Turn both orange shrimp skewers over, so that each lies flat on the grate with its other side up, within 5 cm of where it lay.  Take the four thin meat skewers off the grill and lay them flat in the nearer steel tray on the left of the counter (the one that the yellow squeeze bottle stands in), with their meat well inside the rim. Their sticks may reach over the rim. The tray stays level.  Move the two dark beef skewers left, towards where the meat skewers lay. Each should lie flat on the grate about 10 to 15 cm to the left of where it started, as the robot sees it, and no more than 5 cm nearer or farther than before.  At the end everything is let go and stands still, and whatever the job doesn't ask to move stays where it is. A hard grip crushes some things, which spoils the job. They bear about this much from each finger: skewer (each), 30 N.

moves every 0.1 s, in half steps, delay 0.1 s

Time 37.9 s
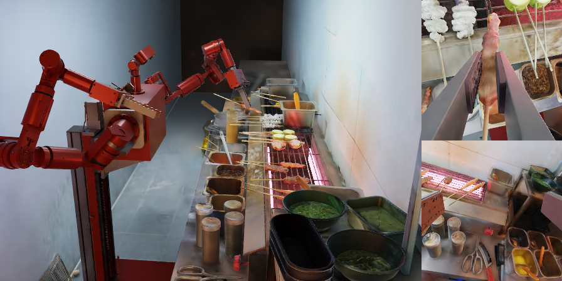C520 R462591567592538488499473404094e374609532 L544641763539587471470482406012e497609837

L489506626499500508500
L487506626499500508500
L487508626499498508500
L483520623497498508500
L478534619499498506500
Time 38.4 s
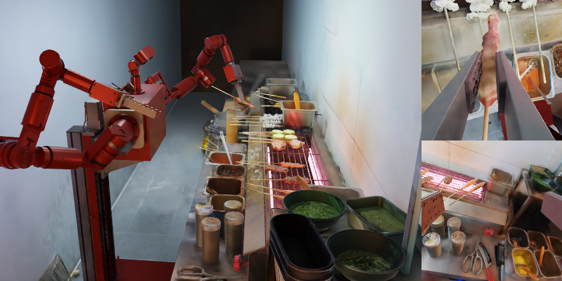C520 R462591567592538488499473404094e374609532 L540644796532590470471479406012e481621854

L474562599498494502500e430562544
L470586580496492498500e412570544
L468608560496488496500
L468614542497486492500
L467620534497490490500
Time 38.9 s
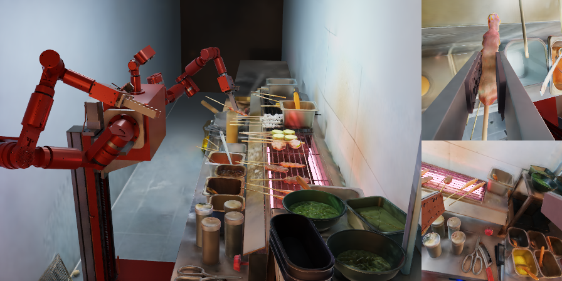C520 R462591567592538488499473404094e374609532 L532666815537587469478476405012e456633864

L471622529497490490500
L486620518499494488500
L492624515501498488500
L501614510502500486500
L499614510503500488500
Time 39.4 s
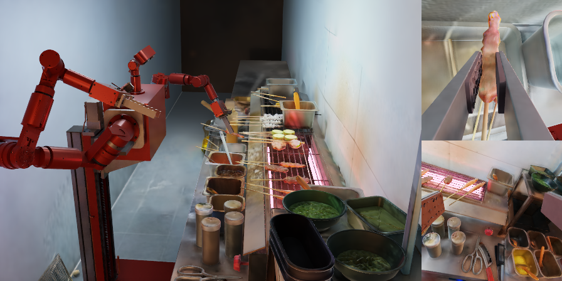C520 R462591567592538488499473404094e374609532 L530698819549581470479477405012e431632867

L494596505501502494500
L498568502502502496500
L500546502
L500532502
L500516502
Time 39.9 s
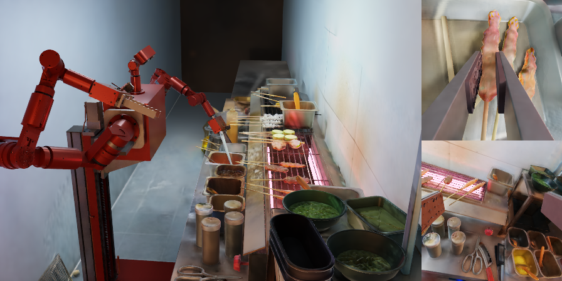C520 R462591567592538488499473404094e374609532 L529715819552580470478479405012e431627867

hold
hold
hold
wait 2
L500500500500500500521
L500498500500500500521
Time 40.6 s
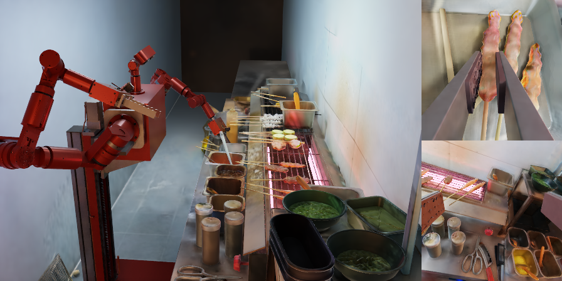C520 R462591567592538488499473404094e374609532 L529716820552580470478479405024e432627867

L500498500500500500508
hold
hold
hold
L494488503
L490474505
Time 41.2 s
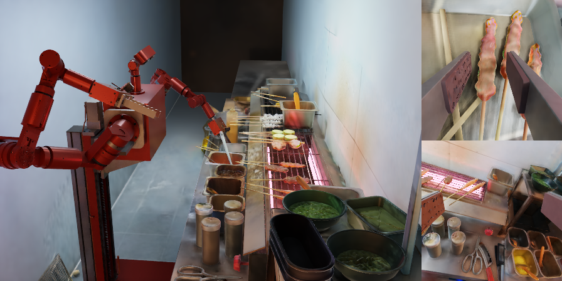C520 R462591567592538488499473404094e374609532 L529716820552580470477479405033e431626867

L483444510
L477420512498500502500
L486402498496502515500
L506382481494506521500
L515372470496508521500
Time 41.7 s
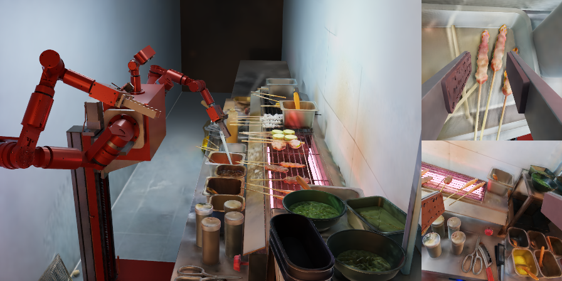C520 R462591567592538488499473404094e374609532 L526693820544584468477475406033e434626865

L521372468496508519500
L527374473499508514500
L535374470503508510500
L540372464506508503500
L542374457506508501500
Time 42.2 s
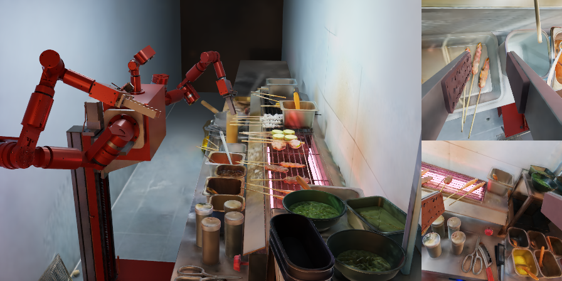C520 R462591567592538488499473404094e374609532 L533660813530589466476473407033e470641859

L535398432506506497500
L532420404505504493500
L524452385503502494500
L517476376501500492500
L514488372501502490500
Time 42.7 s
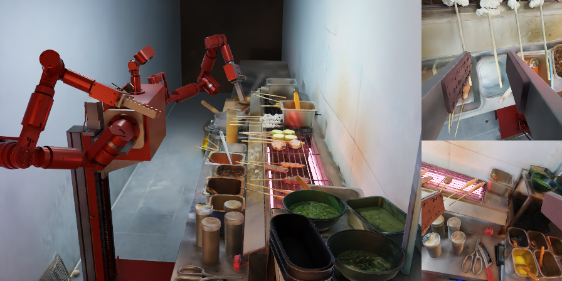C520 R462591567592538488499473404094e374609532 L541642787533589469473477406033e496627842

L514492372501502490500
L514492370501500492500e560478419
L513492372501500492500e557476411
L510492368501502490500
L508492368501502490500
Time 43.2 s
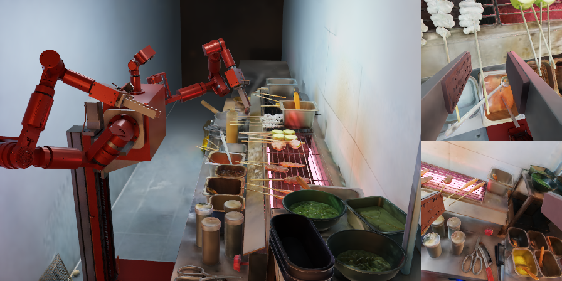C520 R462591567592538488499473404094e374609532 L545640753541586469472480406033e509621822

L502494371499502490500
L498496369499502490500
L492498368499502488500
L484500369499504488500
L480500369499506490500
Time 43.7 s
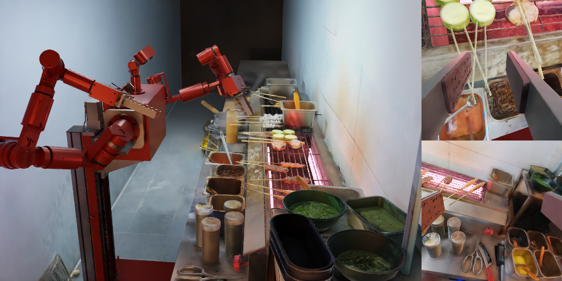C520 R462591567592538488499473404094e374609532 L544639718549581468468482407033e516614797

L476502370499508490500
L471504374497508488500
L469506375497506488500
L468506371497506490500
L464506371497508490500
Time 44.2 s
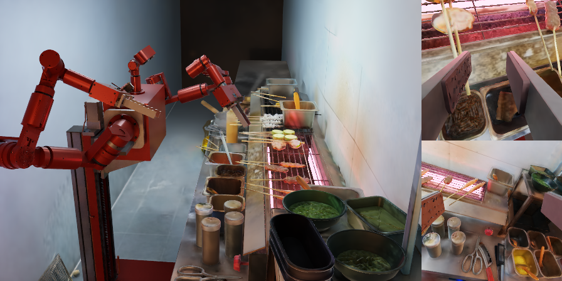C520 R462591567592538488499473404094e374609532 L536640683554575462461483409033e514610771

L477516382497508490500
L488528387499506490500
L511548416499502494500e481504450
L526566441e491514473
L527550469
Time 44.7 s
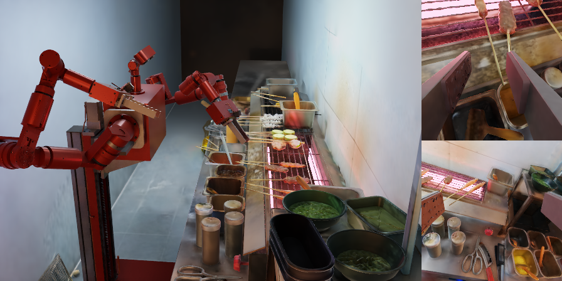C520 R462591567592538488499473404094e374609532 L537650657558571459457484411033e508610753

L516532484
L510516495
L502504498e501494506
Le501490506
hold
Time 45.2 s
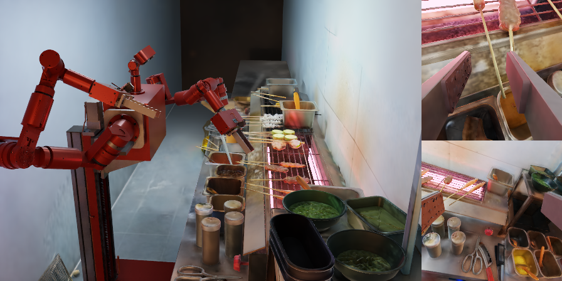C520 R462591567592538488499473404094e374609532 L539654655558571459457484411033e508613751

hold
hold
L510510495500506498500
L519520492500510498500
L529532485500508500500
L534540476
